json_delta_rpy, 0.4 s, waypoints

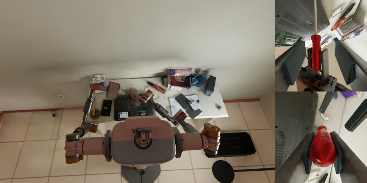R 494 84 153, 57 39 -73, 72 20 67, 20. L 513 128 156, 2 -85 -53, 82 -28 49, 40. Camera -156 27 1384, 48 -1 -87, -4 -100 -1

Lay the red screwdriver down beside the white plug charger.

{"right": {"position": {"x": 0.6, "y": 0.8, "z": 1.0}, "rotation": {"roll": 0.2, "pitch": -0.2, "yaw": 0.0}, "grip": 0.00}, "left": {"position": {"x": -2.0, "y": -4.8, "z": -4.4}, "rotation": {"roll": 0.1, "pitch": -0.6, "yaw": -0.3}, "grip": 0.50}}
